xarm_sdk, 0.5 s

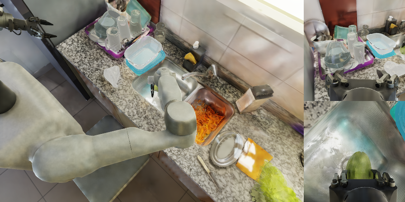R 578 -83 127, 26 23 -94, 68 65 35, 55. L 304 456 438, 76 -30 -57, -38 -92 -3, 89. Camera 135 -425 1123, 30 29 -91, 69 -72 0
right.set_servo_cartesian([578.2, -83.2, 127.0, 159.8, 0.4, 133.4])
right.set_gripper_position(524)
left.set_servo_cartesian([304.0, 455.9, 437.8, -177.0, -55.1, -24.8])
left.set_gripper_position(850)

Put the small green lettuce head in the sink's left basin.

right.set_servo_cartesian([580.2, -79.4, 67.6, 160.3, 0.2, 133.5])
right.set_gripper_position(459)
